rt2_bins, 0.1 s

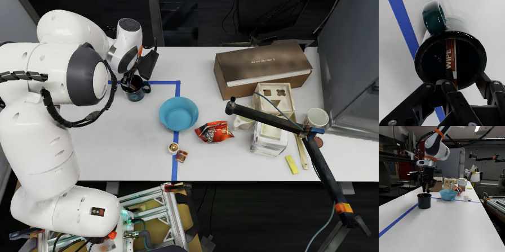R 558 -185 122, 12 20 -97, -86 51 0, 35. Camera -167 -259 1012, 43 -13 -89, -28 -96 0

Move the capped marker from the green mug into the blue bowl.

0 128 129 122 128 128 128 153
